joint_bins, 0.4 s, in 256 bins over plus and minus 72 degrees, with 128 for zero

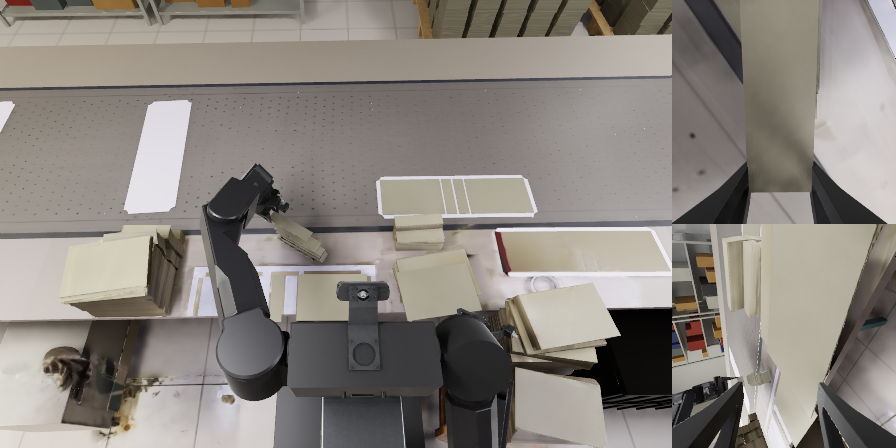R joints 47 6 -33 -134 -100 -25 40, 175 -299 149, 84 26 -47, -44 -14 -88, 50. L joints 77 -21 -109 34 -28 -60 52, 553 267 85, -15 -22 -96, -85 53 1, 37. Camera -159 43 1249, 50 0 -86, 0 -100 -1

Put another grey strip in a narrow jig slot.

128 128 128 128 128 128 128 127 128 128 128 129 128 128 127 69
